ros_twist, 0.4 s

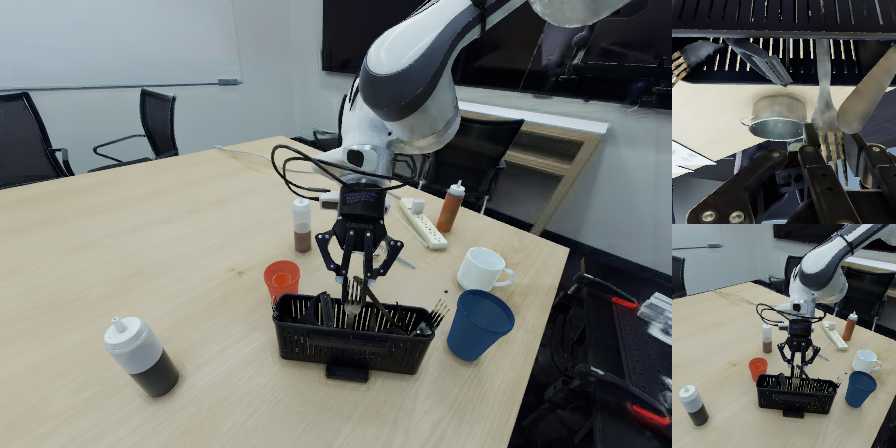R 528 320 171, -37 59 -72, -84 -55 -2, 24. Camera 409 534 465, 49 -66 -57, -78 -62 4

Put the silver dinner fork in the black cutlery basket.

twist: {linear: {x: 0.001, y: 0.000, z: 0.002}, angular: {x: 0.00, y: 0.00, z: 0.00}}
gripper: {position: 0.000}
